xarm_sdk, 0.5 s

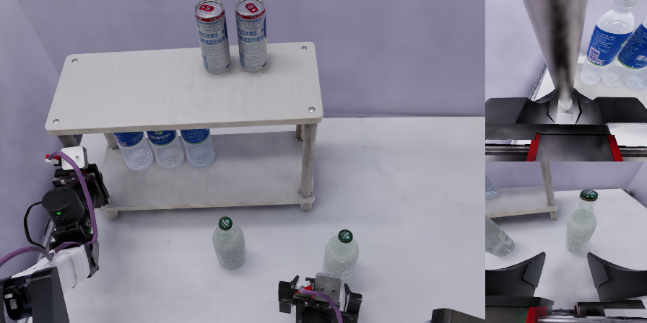R 232 -78 86, 98 -15 -15, -15 -99 2, 87. L 437 409 155, 97 18 -17, 18 -98 0, 24. Camera -122 -5 994, 58 9 -81, 5 -100 -7
right.set_servo_cartesian([232.3, -77.6, 86.4, 170.6, -81.3, 0.5])
right.set_gripper_position(842)
left.set_servo_cartesian([436.6, 408.7, 155.0, 179.9, -80.5, 10.6])
left.set_gripper_position(233)

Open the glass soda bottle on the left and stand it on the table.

right.set_servo_cartesian([238.7, -104.8, 96.8, 178.7, -83.3, -11.5])
right.set_gripper_position(846)
left.set_gripper_position(0)
